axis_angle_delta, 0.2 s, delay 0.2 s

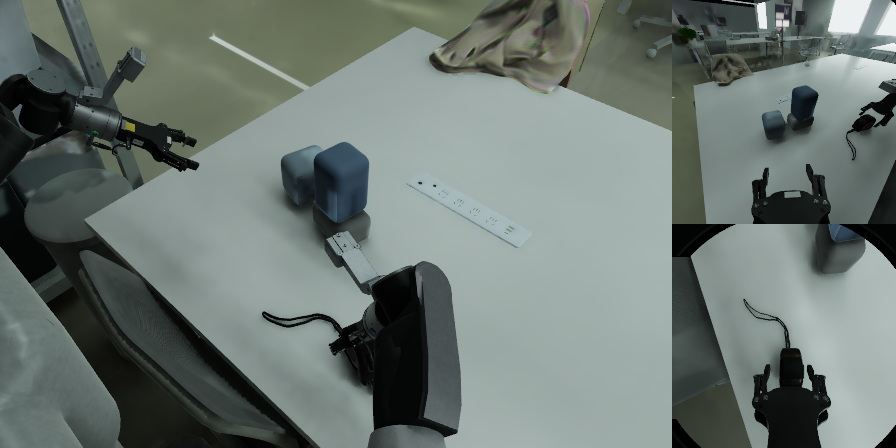R 438 -122 77, 12 37 -92, 95 -32 0, 69. L 453 343 193, 69 -45 -57, -54 -84 3, 70. Camera 81 -425 853, 48 48 -73, 70 -71 0

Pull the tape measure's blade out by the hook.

right position: -0.2 -0.4 -2.0; rotation: -0.89 0.46 -0.01 1.6; gripper: 6.4
left position: 0.0 0.0 0.0
